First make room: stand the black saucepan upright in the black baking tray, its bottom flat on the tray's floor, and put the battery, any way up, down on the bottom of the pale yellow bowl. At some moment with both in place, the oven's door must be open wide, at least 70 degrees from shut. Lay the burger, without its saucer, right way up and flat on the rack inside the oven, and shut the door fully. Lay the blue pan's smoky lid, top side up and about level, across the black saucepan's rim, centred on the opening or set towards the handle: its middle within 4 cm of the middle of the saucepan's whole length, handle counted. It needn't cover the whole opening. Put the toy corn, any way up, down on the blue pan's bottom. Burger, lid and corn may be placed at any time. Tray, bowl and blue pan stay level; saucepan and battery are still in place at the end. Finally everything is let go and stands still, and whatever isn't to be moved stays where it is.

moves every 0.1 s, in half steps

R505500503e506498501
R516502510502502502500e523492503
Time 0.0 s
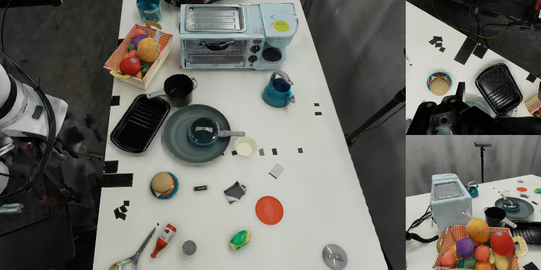C562 R415636319489598517445479581088e305545300

R536504523503504504500e547484505
R562506540505508505500e580474511
R589510560507512509500e618466520
R614518575508514511500e652464535
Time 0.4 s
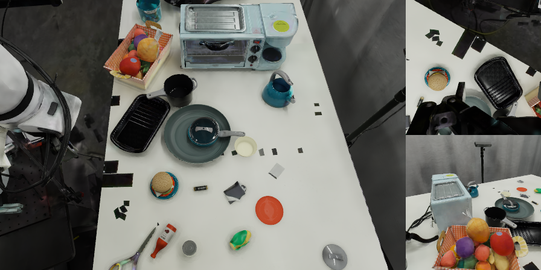C562 R421637324489597520447477582088e313542301

R634530588504516514500e679466553
R649546600500520514500e699476577
R661562613496520515500e710490602
R669580624494522513500e714510625
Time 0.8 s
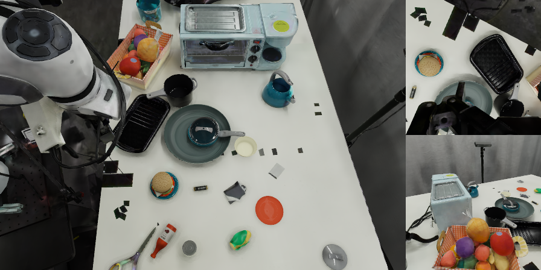C562 R439643339486596523455473585088e335539309

R670596633489520510500e709532648
R668612644485518506500e695556664
R657626654482516503500e677578677
R646632659479514497500e650598687
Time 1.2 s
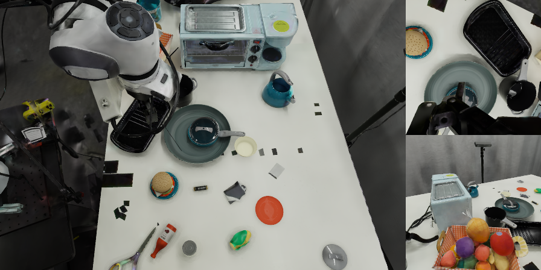C562 R459659360486597520463476590088e360545329

R634634661477512493500e622614691
R617634657476508489500e595626683
R600630651478506487500e570632670
R582622640482504484500e548630653
